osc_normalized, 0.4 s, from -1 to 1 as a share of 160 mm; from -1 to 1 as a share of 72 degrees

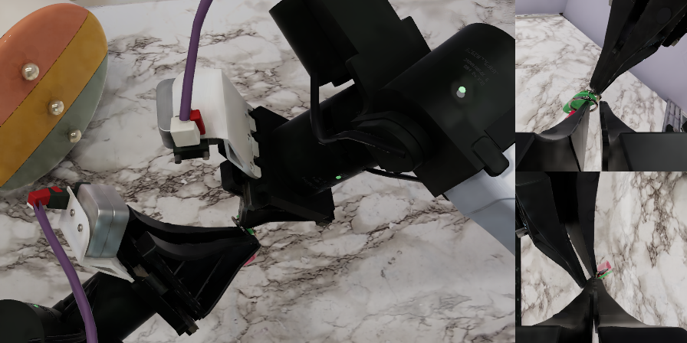R 309 2 263, -7 74 -67, 100 1 -9, 2. L 293 14 236, 55 -83 9, -75 -45 48, 12. Camera 142 0 754, 38 -2 -92, -10 -99 -2

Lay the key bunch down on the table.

[0.000, 0.000, 0.000, 0.000, 0.000, 0.000, 1.00, 0.002, 0.000, 0.006, -0.002, -0.003, 0.003, 0.79]
